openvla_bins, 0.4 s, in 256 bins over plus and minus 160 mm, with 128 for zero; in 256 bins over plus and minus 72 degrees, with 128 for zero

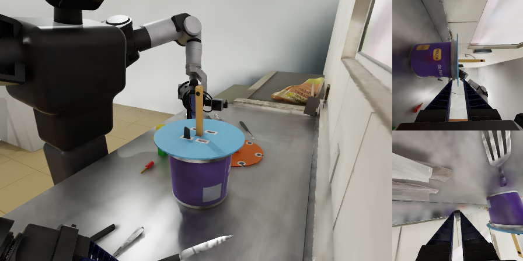R -110 219 342, 73 49 47, -25 -45 86, 17. L -4 -47 723, 8 41 -91, 0 -91 -41, 29. Camera 424, 0 -91 -41

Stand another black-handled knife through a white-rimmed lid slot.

106 107 134 150 161 139 0 128 128 128 128 128 128 74
